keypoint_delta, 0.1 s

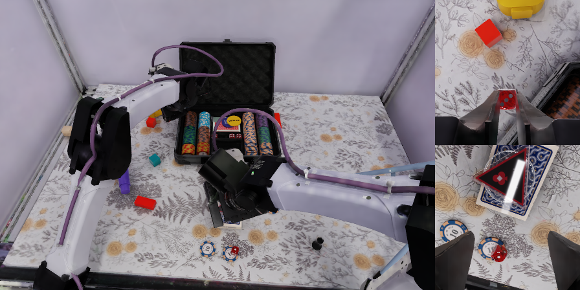R 42 631 318, -11 89 44, 96 -2 29, 72. L -158 623 652, -50 65 57, 79 7 61, 16. Camera 712, 0 76 65, 100 0 0

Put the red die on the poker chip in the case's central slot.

R514499465482476524468478536 L526489481519498510541502536
